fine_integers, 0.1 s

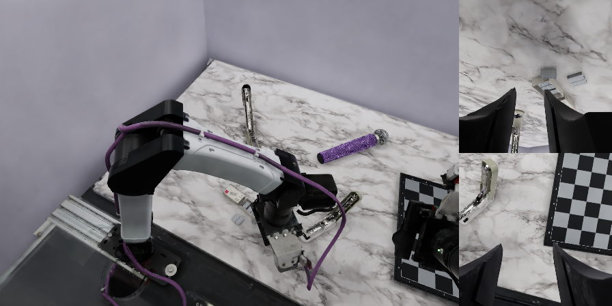R 234 -209 195, 71 20 -68, 27 -96 0, 59. L 218 66 53, 6 0 -100, -70 71 -4, 33. Camera -111 -6 726, 54 29 -79, 47 -88 -1
23449,-20939,19546,-27580,-3847,-12091,5921,21795,6574,5284,-11657,28587,-401,3331

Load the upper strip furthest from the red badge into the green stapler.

23453,-20934,19557,-27575,-3847,-12094,6033,21160,8200,4502,-11714,28384,635,3362
